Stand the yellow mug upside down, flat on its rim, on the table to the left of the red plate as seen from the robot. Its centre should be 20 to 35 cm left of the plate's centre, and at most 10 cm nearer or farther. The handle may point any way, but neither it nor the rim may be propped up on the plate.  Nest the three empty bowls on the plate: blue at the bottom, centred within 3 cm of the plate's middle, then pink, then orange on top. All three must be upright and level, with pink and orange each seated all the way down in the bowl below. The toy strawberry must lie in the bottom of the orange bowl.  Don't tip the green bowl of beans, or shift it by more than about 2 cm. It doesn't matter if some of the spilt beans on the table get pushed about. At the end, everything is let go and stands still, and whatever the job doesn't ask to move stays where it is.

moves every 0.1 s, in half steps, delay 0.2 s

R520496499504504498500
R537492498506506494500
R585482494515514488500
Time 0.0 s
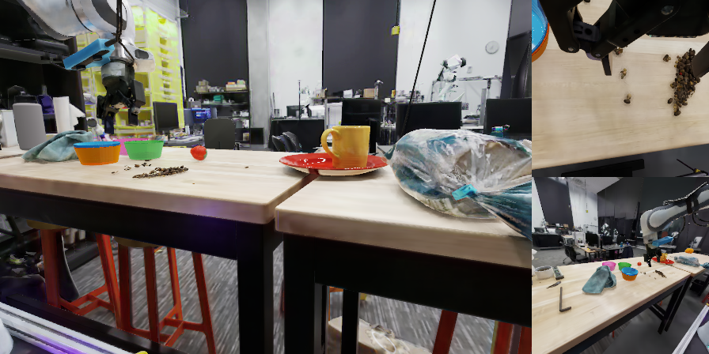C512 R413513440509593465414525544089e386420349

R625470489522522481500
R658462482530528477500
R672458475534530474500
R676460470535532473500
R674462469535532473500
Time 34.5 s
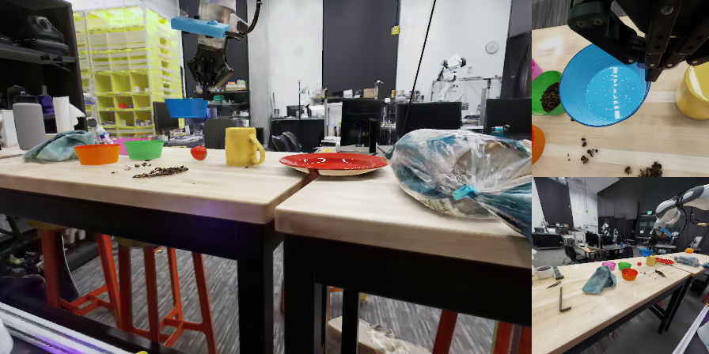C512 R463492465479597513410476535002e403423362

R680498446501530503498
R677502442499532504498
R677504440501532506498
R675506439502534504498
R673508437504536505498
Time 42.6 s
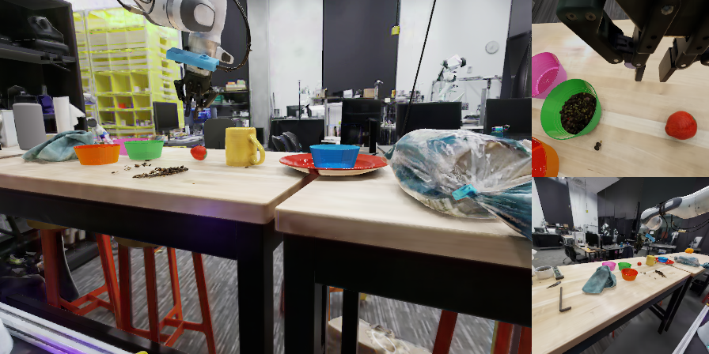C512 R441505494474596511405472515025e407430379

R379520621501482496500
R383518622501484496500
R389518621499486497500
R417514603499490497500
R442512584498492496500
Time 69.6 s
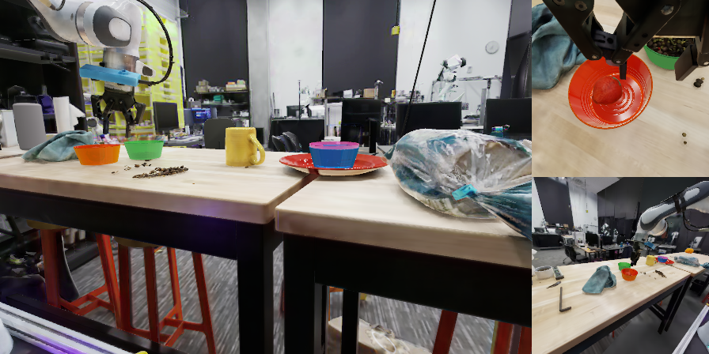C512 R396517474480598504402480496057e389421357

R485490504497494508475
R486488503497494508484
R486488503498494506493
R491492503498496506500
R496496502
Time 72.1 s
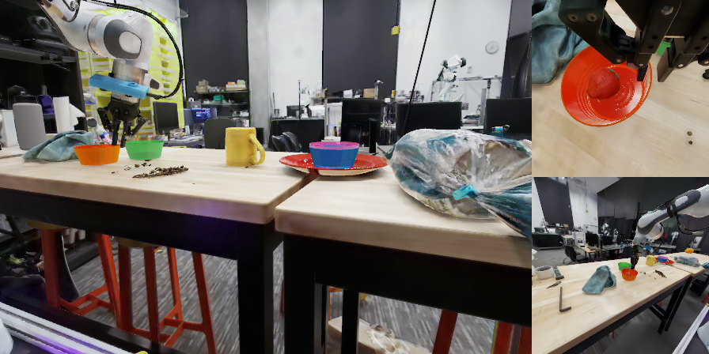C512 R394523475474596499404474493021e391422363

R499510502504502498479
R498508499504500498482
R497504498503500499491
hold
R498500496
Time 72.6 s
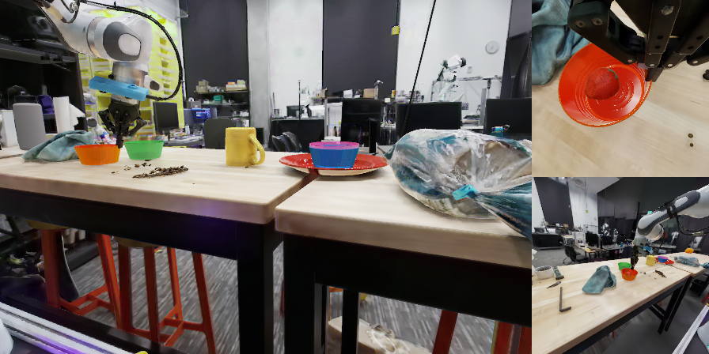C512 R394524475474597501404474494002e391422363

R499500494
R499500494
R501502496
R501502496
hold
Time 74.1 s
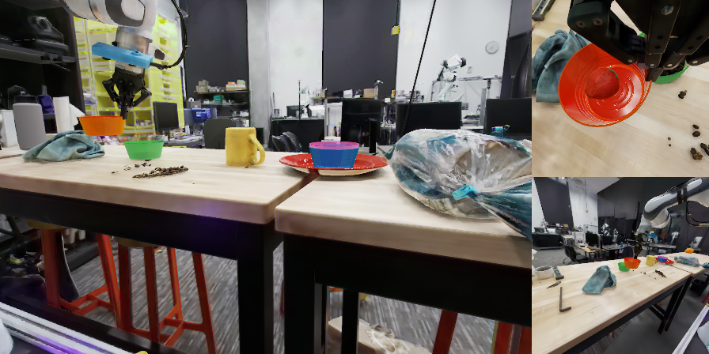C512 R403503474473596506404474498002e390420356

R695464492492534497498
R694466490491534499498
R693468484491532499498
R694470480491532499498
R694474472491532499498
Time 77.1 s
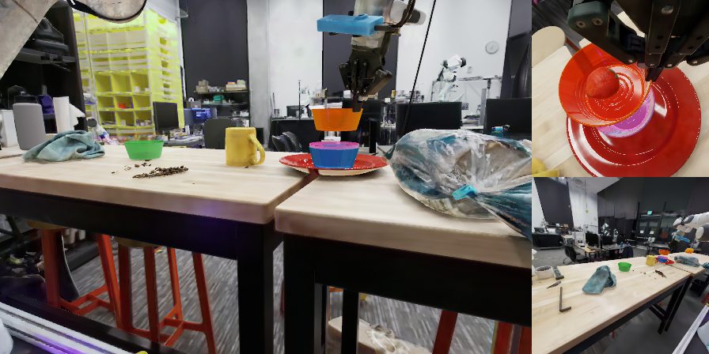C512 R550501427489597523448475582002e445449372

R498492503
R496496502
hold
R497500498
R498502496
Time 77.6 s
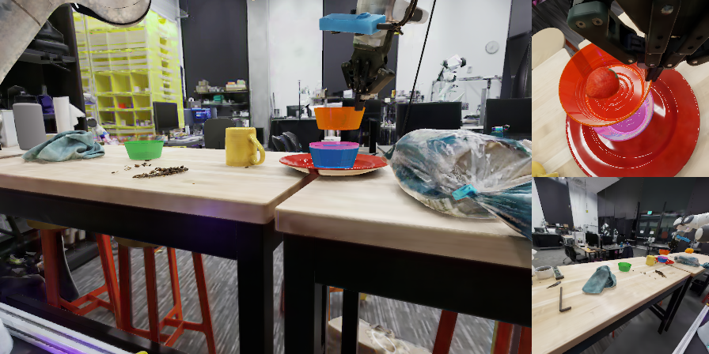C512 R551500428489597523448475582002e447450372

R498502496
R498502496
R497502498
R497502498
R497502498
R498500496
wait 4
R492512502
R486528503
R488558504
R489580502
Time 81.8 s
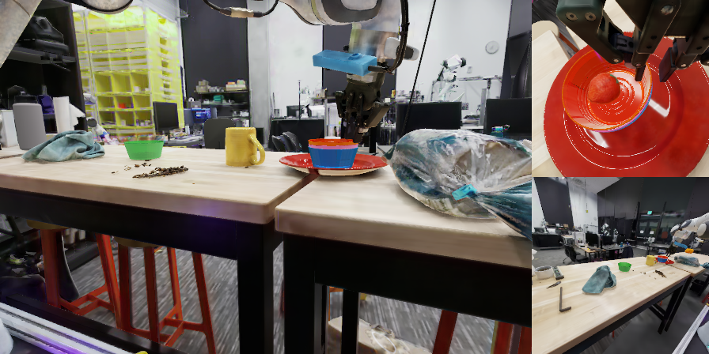C512 R548515428491597523448476582025e440444372

R375428551483492482500
R355434560484492477500
R352442553484494477500
R358446545486494478500
R387460529488496482540
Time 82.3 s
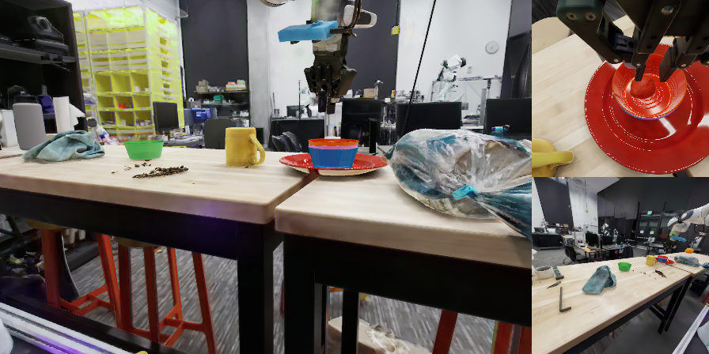C512 R532500437501599515440488579025e426434371

R417470517491498484540
R456484505495502489540
R482494498499504494540
R498500496499506497540
R506500499499506497535
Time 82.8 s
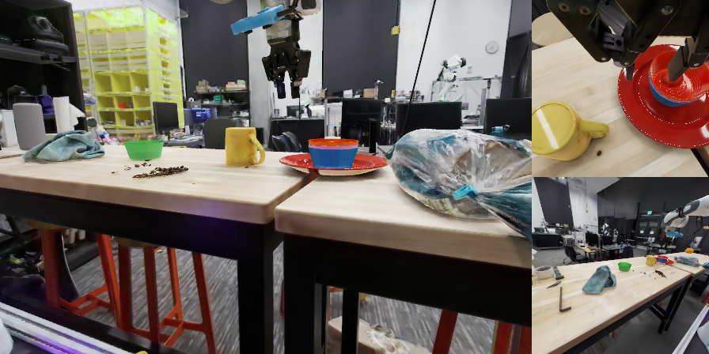C512 R514493443509599509435499576049e412425365

R507498500499506497526
R509494501499506497517
R506494502498504499509
R505494503
R503496502
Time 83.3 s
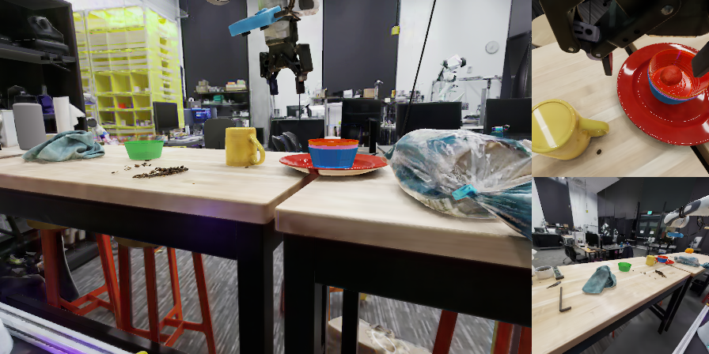C512 R513494443510599509437499577088e411425364

R504496501
R504496501
R504498501
hold
hold
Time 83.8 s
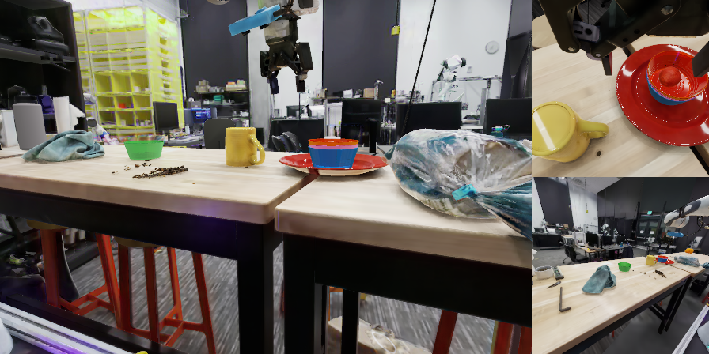C512 R514493443511599509437500578089e411425364

hold
hold
hold
hold
hold
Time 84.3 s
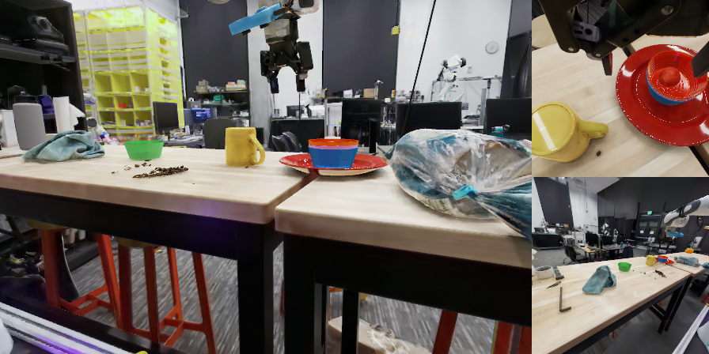C512 R514493443511599509437500578089e411425364

hold
hold
hold
hold
hold
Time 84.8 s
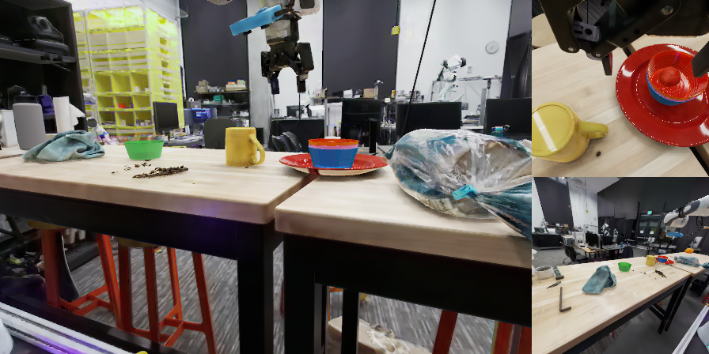C512 R514493443510599508437500578089e411425364

hold
hold
hold
hold
hold
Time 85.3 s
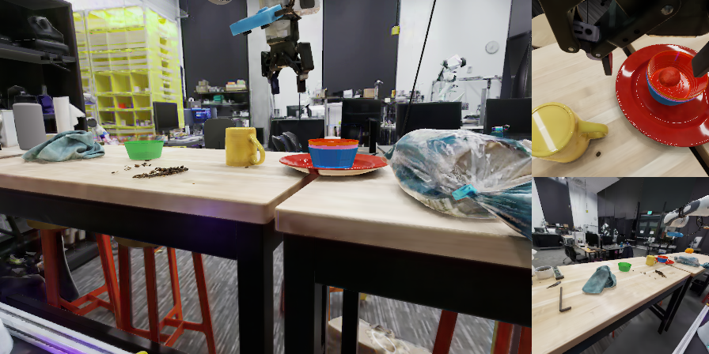C512 R514493443510599508437500578089e411425364

hold
hold
hold
hold
hold
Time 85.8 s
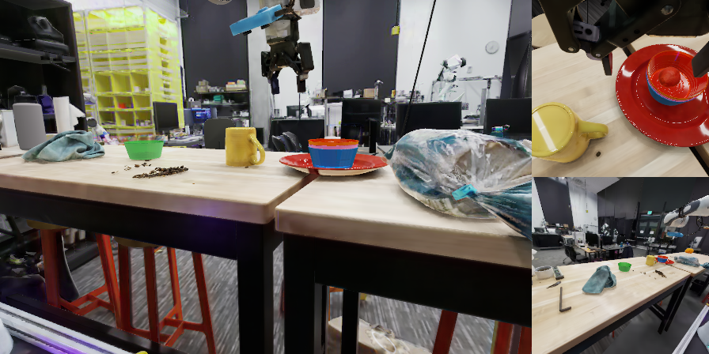C512 R514493443510599508437500578089e411425364

done
